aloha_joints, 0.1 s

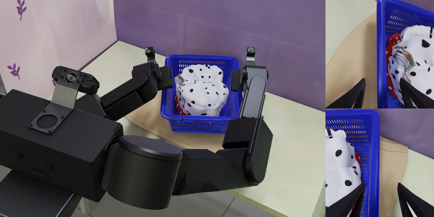R joints -52 20 22 -56 -36 13 62, 789 -232 133, 61 27 -74, 35 -94 -5, 53. L joints 42 4 -40 79 23 66 -64, 691 19 124, 67 -5 -74, 32 -88 35, 55. Torso joints 100. Base. Camera -347 -442 1027, 68 30 -66, 41 -91 0
[0.740, 0.075, -0.704, 1.377, 0.397, 1.161, -1.120, 0.55, -0.901, 0.346, 0.380, -0.982, -0.624, 0.235, 1.075, 0.53, 0.100, 0.000, 0.000, 0.000]

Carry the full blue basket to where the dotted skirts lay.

[0.724, 0.094, -0.674, 1.335, 0.428, 1.122, -1.051, 0.56, -0.901, 0.339, 0.391, -0.926, -0.611, 0.251, 1.028, 0.54, 0.100, 0.000, 0.000, 0.001]
